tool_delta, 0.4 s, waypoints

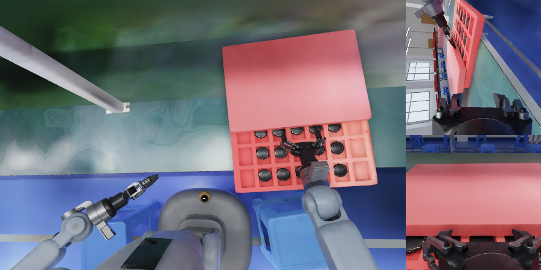R 218 956 150, -7 54 84, 100 0 8, 103. L -292 907 -30, 77 33 54, -27 94 -19, 57. Camera 1008, -13 98 13, 99 13 0

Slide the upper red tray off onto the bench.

R540502569500500500500 L500500500500500500501
